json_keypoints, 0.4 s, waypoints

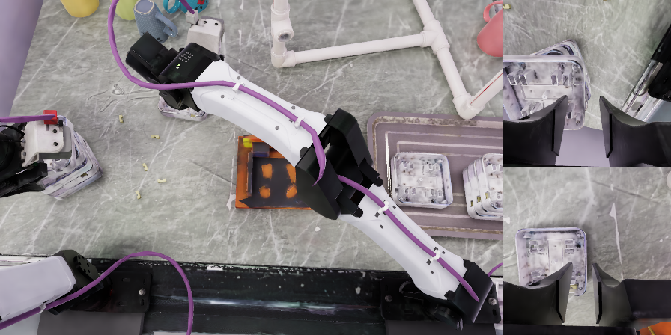R 401 127 50, 68 -9 -73, -17 -99 -3, 30. L 188 390 125, 11 -35 -93, -96 -27 -1, 46. Camera -2 7 706, 34 3 -94, 3 -100 -2
{"right": {"points": [320.2, 138.0, 137.5, 405.5, 152.2, 50.6, 397.2, 102.6, 48.9]}, "left": {"points": [175.0, 432.4, 236.0, 156.5, 381.0, 124.3, 219.6, 398.8, 124.8]}}

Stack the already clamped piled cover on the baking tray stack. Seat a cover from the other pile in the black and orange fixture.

{"right": {"points": [323.4, 135.2, 118.6, 406.1, 148.0, 29.0, 398.7, 98.3, 29.1]}, "left": {"points": [175.3, 431.5, 236.6, 156.3, 380.7, 124.6, 220.0, 398.3, 125.2]}}
